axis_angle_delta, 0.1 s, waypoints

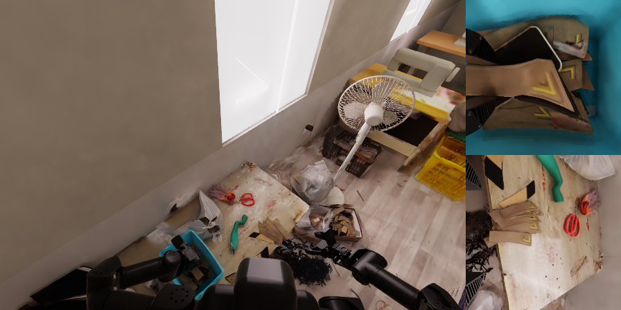R 410 -295 234, 57 47 -67, 64 -77 0, 88. L 253 297 147, 0 0 -100, 69 -73 1, 39. Camera -62 69 1410, 66 4 -75, 6 -100 0

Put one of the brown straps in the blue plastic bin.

right position: 0.0 0.0 0.0; rotation: 0.19 0.12 0.97 0.1; gripper: 8.8
left position: -0.2 0.2 -1.9; rotation: -0.44 -0.08 -0.89 0.8; gripper: 0.0
